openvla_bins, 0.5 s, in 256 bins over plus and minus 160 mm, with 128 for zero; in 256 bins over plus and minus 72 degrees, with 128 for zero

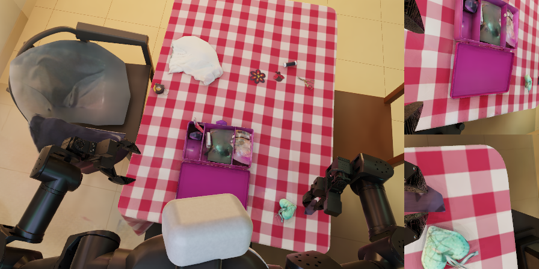R 420 280 1170, -12 63 76, -95 -29 9, 27. L -227 119 1093, 69 32 65, -10 93 -35, 92. Camera 1233, 2 -35 -94

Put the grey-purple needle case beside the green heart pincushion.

130 138 150 128 128 128 132 128 128 128 128 128 128 255
